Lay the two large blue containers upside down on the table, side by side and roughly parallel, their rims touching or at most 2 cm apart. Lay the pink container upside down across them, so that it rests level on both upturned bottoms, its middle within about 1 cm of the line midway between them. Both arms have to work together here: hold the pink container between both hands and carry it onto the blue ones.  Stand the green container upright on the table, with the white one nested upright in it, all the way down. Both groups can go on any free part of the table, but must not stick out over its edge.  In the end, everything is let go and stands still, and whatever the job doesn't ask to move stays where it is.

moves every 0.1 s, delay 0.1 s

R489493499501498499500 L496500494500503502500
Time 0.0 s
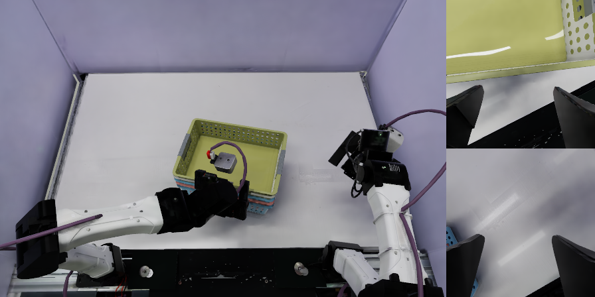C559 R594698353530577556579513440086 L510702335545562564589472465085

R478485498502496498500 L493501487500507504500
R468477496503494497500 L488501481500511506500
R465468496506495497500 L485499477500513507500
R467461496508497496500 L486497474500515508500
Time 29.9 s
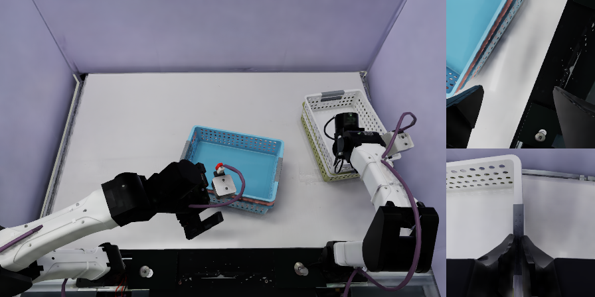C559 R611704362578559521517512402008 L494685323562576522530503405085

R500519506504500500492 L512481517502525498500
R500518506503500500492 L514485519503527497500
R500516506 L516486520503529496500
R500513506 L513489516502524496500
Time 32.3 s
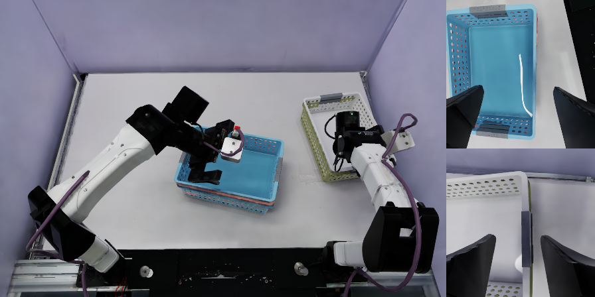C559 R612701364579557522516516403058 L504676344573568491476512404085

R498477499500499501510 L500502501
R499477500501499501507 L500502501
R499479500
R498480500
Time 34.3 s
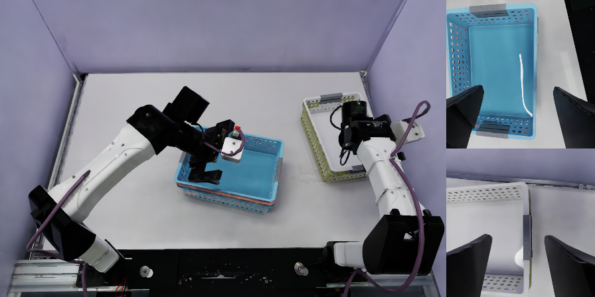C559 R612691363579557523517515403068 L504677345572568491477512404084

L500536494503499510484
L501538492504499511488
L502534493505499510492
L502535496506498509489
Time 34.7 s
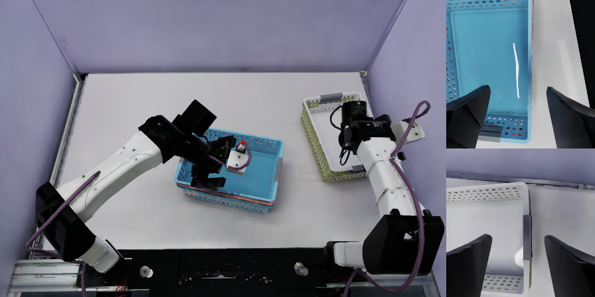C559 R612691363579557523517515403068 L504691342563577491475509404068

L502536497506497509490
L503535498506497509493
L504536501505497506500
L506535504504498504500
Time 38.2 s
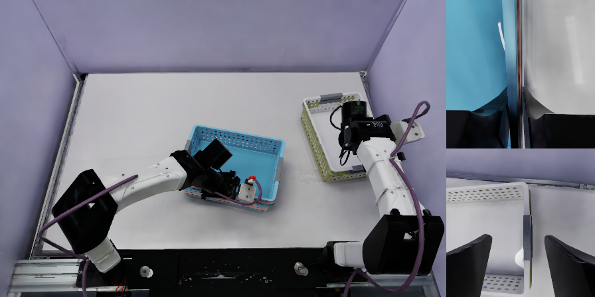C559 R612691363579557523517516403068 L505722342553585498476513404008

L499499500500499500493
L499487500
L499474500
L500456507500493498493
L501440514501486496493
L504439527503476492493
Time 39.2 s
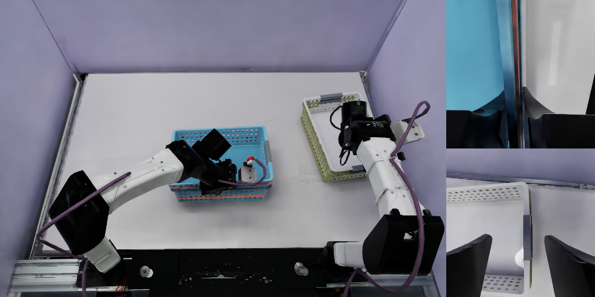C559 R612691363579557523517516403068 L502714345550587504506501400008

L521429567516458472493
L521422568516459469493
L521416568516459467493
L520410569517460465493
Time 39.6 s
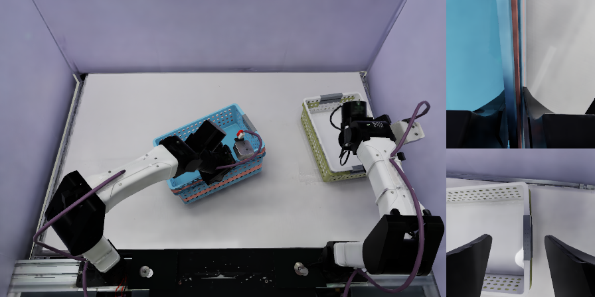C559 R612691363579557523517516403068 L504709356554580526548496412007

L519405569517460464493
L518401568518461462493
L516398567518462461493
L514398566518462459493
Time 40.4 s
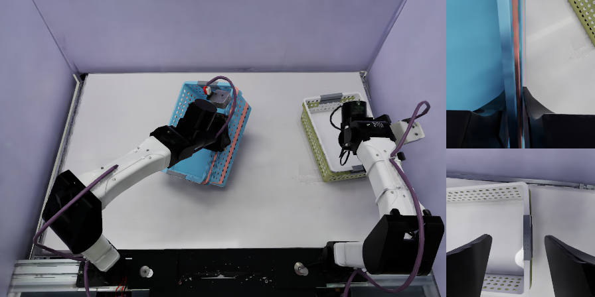C559 R612691363579557523517516403068 L508692379552556564585464462008

L508412561519468452493
L506422560518469452493
L503432558517470452493
L500441555516472451493
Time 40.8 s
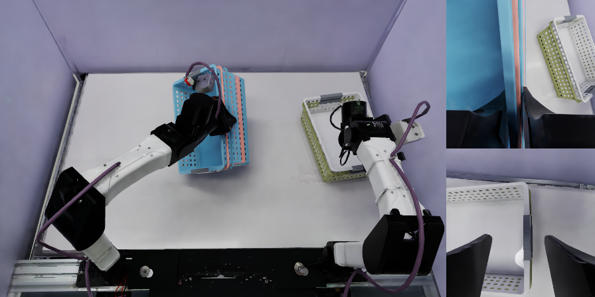C559 R612691363579557523517516403068 L511684390549540578578441481008

L498442553517473450493
L498449551517475449493
L497454548517476449493
L496461544517478448493
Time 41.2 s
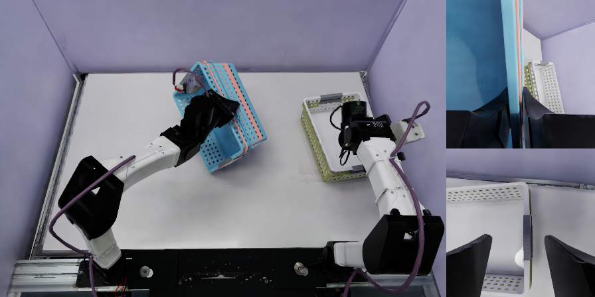C559 R612691363579557523517516403068 L513682402539521589555417495008

L493466541516479448493
L491476538516481449492
L490485536515482451492
L490494527514486462492
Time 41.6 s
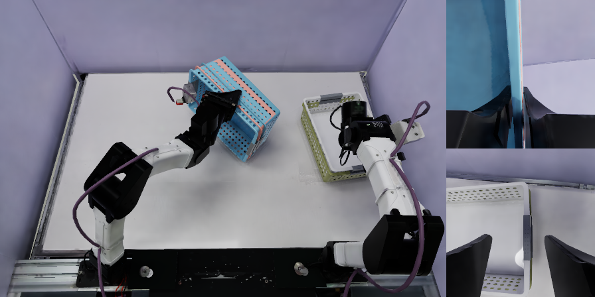C559 R612691363579557523517516403068 L514686415525500597511401497009

L491499519512489473491
L490497510511492484491
L492506506507494491491
L493507505504495494491
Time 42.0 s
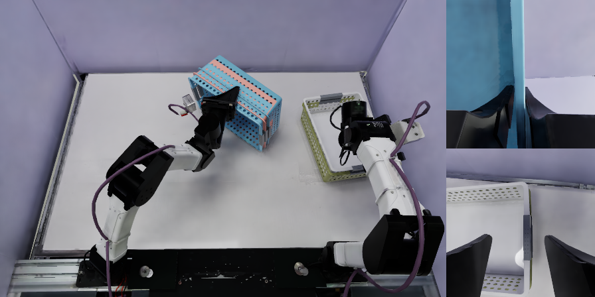C559 R612691363579557523517516403068 L513687418518487598492401489009

L495507505501496497491
L495507505500496498491
L496508505499497499491
L496508505499497499491
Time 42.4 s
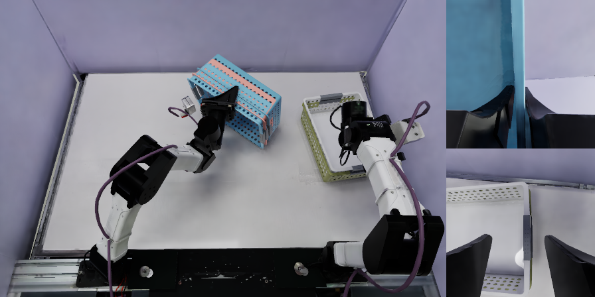C559 R612691363579557523517516403068 L512687419517484597490402485009

L496507505499497499491
L497507504499497499491
L498507504
L499507504
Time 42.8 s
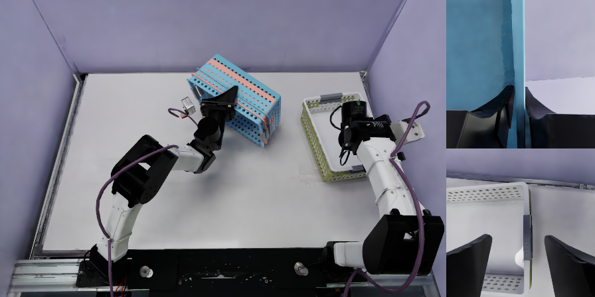C559 R612691363579557523517516403068 L512687419515482597488402484009

L499507503498498501491
L499507503497499501491
L499507503497499501491
L499507502497499501491
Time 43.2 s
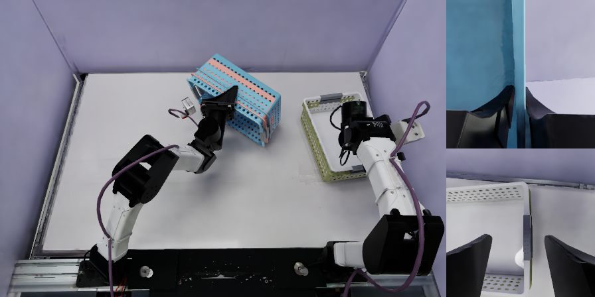C559 R612691363579557523517516403068 L512687419514482597488402484009

L499507502497499501491
L495509497497500502508
L491511492496501503500
L485515484495503504500
L479519476494504506500
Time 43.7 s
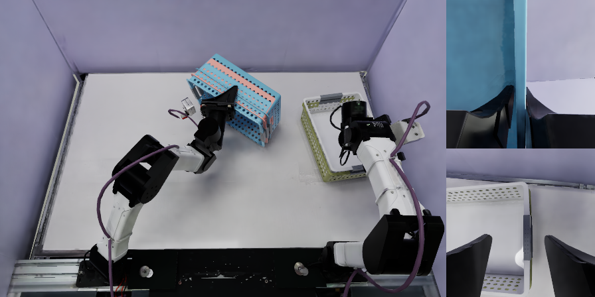C559 R612691363579557523517516403068 L511687418514482597485402484009

L476521472493505509500
L475523471493506511500
L476526472492507512514
L477529471492507512500
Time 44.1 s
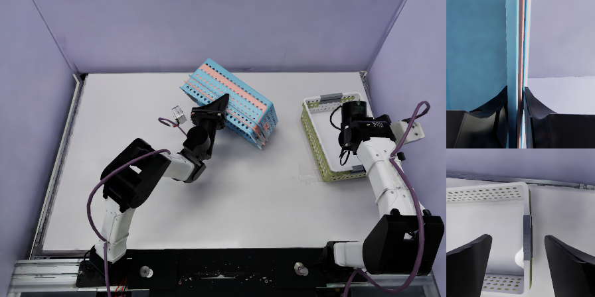C559 R612691363579557523517516403068 L503689409518485597485402487014

L479532472491506512505
L480531473492506512500
L480534474492505513506
L480539474491504514507
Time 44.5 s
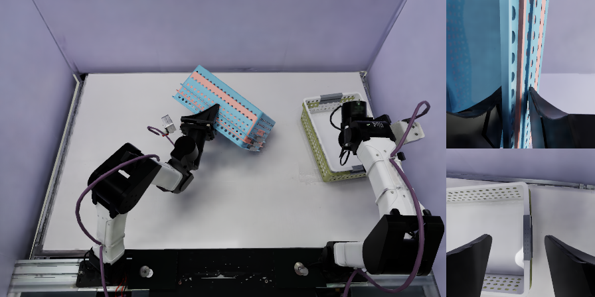C559 R612691363579557523517516403068 L496692402521488597486401491024

L485536479492503514524
L492530486494503513520
L497523492495503512534
L498516495497503511521
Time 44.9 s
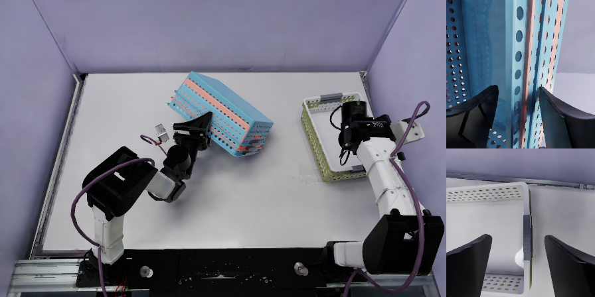C559 R612691363579557523517516403068 L493698398521494598489401496052

L499516495498503510530
L498512495500503508517
L498521495500503507511
L498527494501503507500
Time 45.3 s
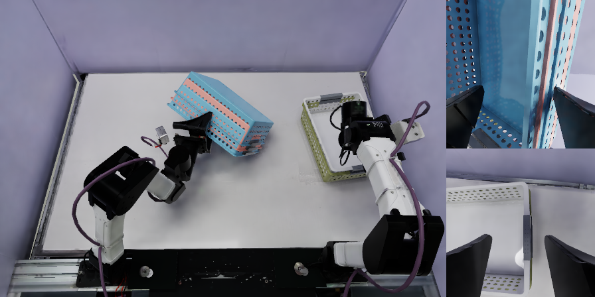C559 R612691363579557523517515403068 L493702398522497598492400499085

L497537494500503508500
L497547494498503510500
L497554494494503513500
L499561494490503516500
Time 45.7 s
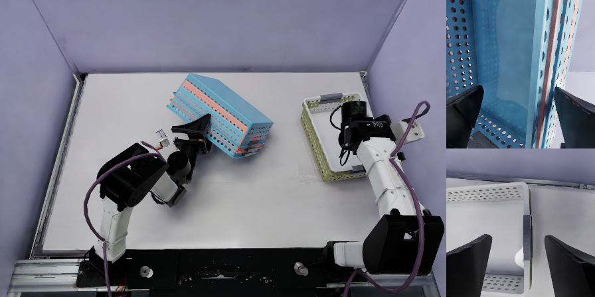C559 R612691363579557523517515403068 L492707398521491597487401494085

L500558493488504519500
L500531493493504515500
L497507491494504513500
L492509486490504517500
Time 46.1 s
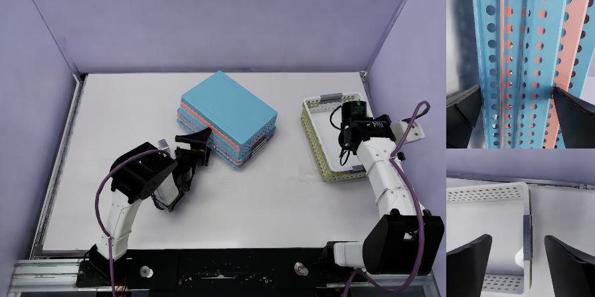C559 R612691363579557523517515403068 L491723397521506598500400506084

L483504477488504518500
L476496470489504517500
L479479474491505516500
L486460482493505514500
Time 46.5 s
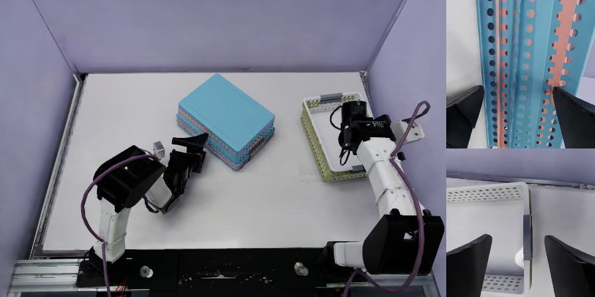C559 R612691363579557523517515403068 L485726390519525595514404523084

L495447490495505511500
R493499503501498502500 L499445493495506511500
R486498505501496504500 L500451497494506513500
R480498508502495505500 L501453499493507514500
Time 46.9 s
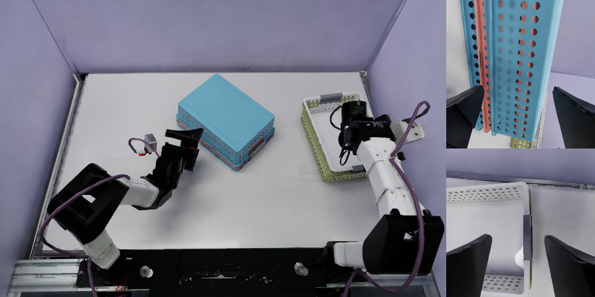C559 R611691363578558523517516403068 L483710388518531593520406528084

R481497507502495505500 L500465498495506512500
R473495511503493508500 L497467501499510512500
R464492515505490510500 L494469505502514513500
R458490518506488512500 L494464510505516513500
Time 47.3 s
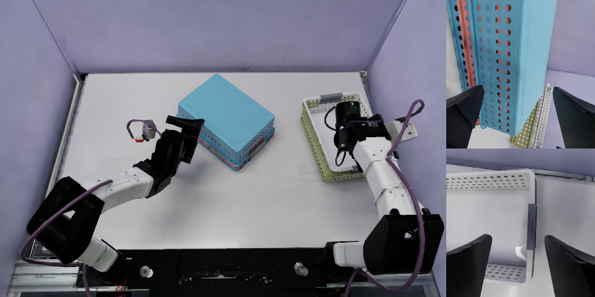C559 R605692365574561529523517404068 L482704389518541589531411535084

R453490520506487513500 L496457514511519511500
R453490519506487514500 L500456514515522509500
R455491519505488513500 L501461513517523508500
R453492519505487514500 L502464515518523508500
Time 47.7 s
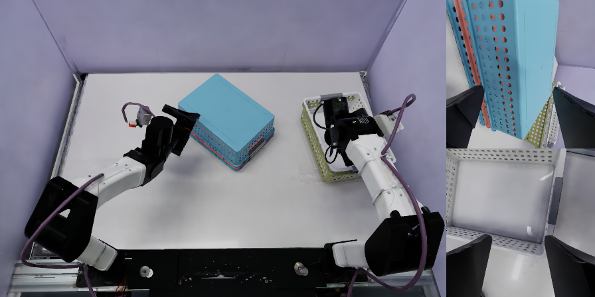C559 R592691371562567541534524409068 L477701394523543588543415530084

R452492519506487514500 L504463518521524507500
R453491519506487514500 L506463519522524506500
R451490521507487515500 L505461519524524506500
R449489525508487515500 L505458520525525506500
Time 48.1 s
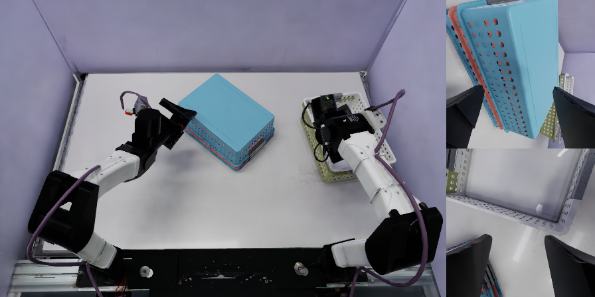C559 R580691374549573548543528414068 L475702399534541585551416520084

R450488526509487515500 L505456519526524505500
R448488526509487516507 L504456520527524505500
R447487527510487516507 L503458519527525506500
R448486527510487516505 L504458517527524506500
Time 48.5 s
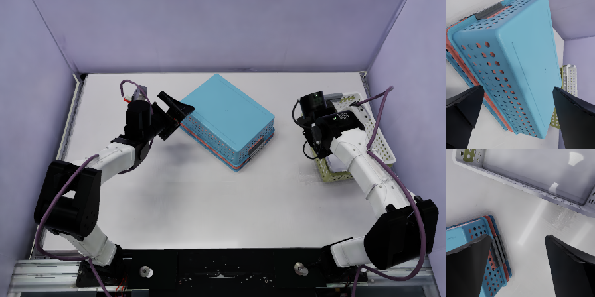C559 R567692379535576555549535420074 L473701405546535582556417505084

R446487527510486517505 L503458517527524506500
R445487528510486517500 L502458516528525507500
R446485527510486517500 L502459516527524507500
R446485527510486516505 L500461515527523507500
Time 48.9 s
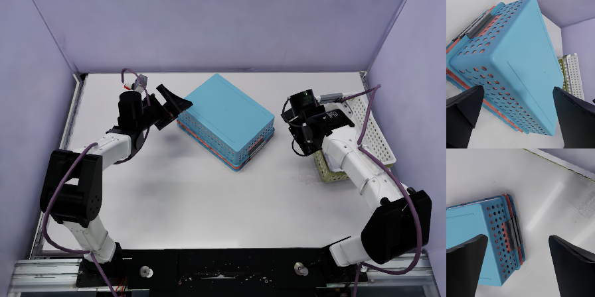C559 R555694383519577560554543428078 L471700411557530577558420488084

R449483525510486516505 L501463512526522506500
R454482524510488515500 L501465509525521506500
R459481522510489513500 L502466507524519505500
R465480519509491511500 L502466504522516505500
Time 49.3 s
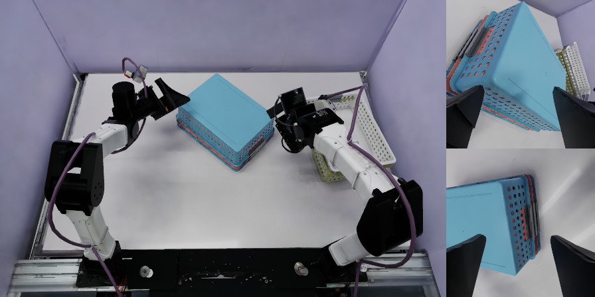C559 R545695387507577563555550433082 L470699416565526571558423475084

R469480517509491510500 L502466503521514504500
R472479516509492509500 L502467502520513504500
R474479514508493508500 L501469502518511504500
R475481513508493507500 L500472502517510504500
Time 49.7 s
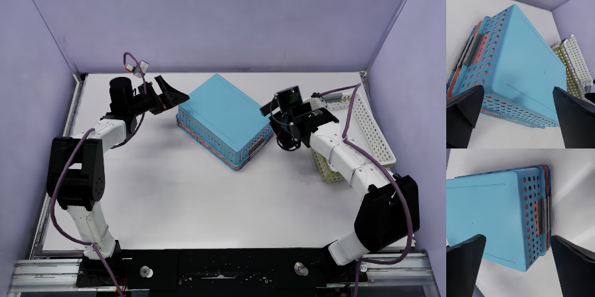C559 R539695390499576565555555438082 L470697418571522567557426465084

R476482513507493507500 L499473502516510504500
R477481513507494507500 L499474502516510503500
R478481513507494507500 L499475501516510503500
R481480511507495506500 L500475499515508503500
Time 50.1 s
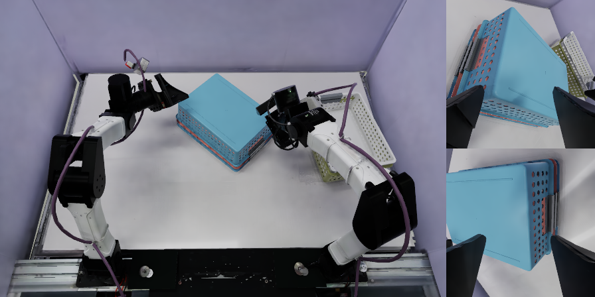C559 R536696391495575566556557439082 L469697419573521565556427461084

R483479510507495506500 L501474499515508503500
R485479509507496505500 L501472499514507502500
R486479509507496505500 L501472499514507502500
R487480509507496504500 L501475499513505502500
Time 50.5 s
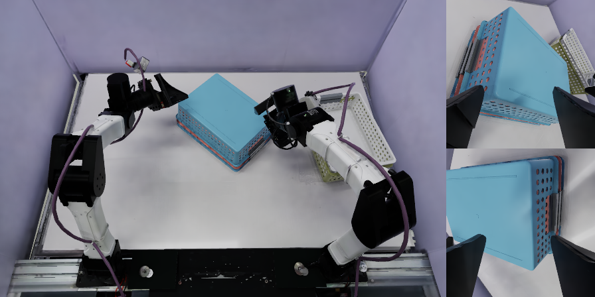C559 R535696391493575566556558440082 L469695419575520563556430456084

R487480509507496504500 L500481498510503501500
R489482508506497504500 L500484498508502501500
R492487505504498503500 L500485499506501500500
R496494502 L500488499504500500500
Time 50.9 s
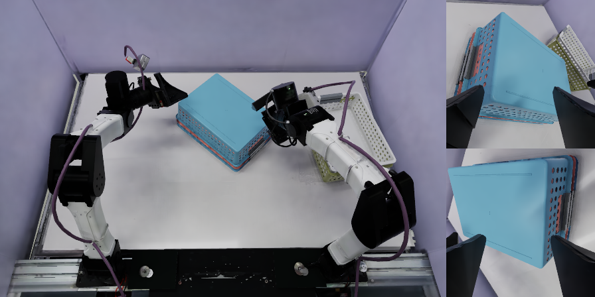C559 R532691393489571570555563445083 L469693419577516562555434449084

L500491499
L500496500
hold
L500504500
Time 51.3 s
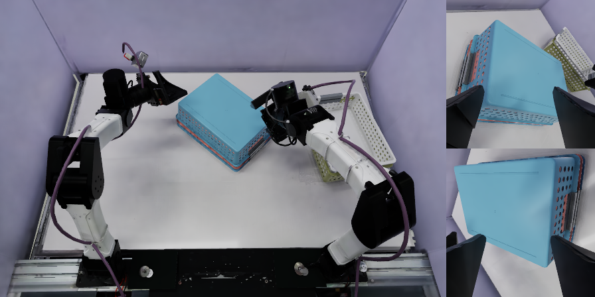C559 R532691394488571570555563446083 L469689419577514562555436446084

L500505500
L500505500
L500505500
L500505500
L500505500
L500505500
L500504500
L500504500
L500504500
L500504500
L500504500
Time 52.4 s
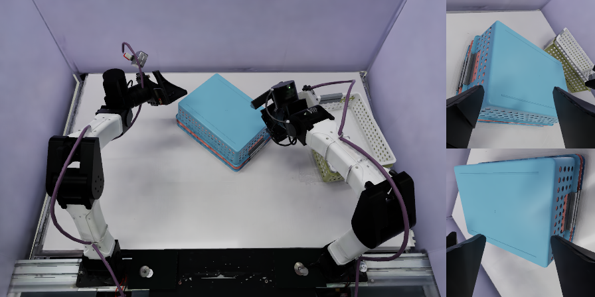C559 R532691394488571570555563446083 L469689419577514563555436447084

L500504499
R501503500497497502500 L506506506
R500506501495494504500 L512507514498499500500
R499511503491489507500 L521510525
R499517504488486509500 L528511534498498499500
R501518502488487508500 L528508530
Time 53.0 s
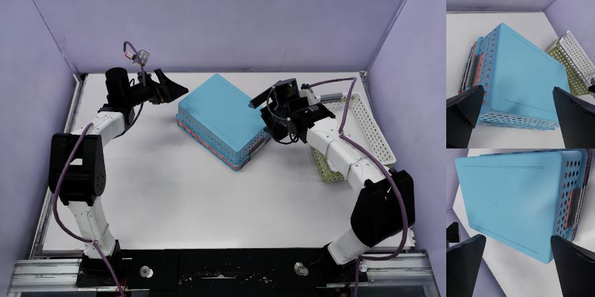C559 R530691394481572567555564447083 L471691423576515564556435449084

R498520499487484510500 L529509529
R495517497487483511500 L527508530499498500500
R496513498489485510500 L522506528
R496519499490487509500 L520514518
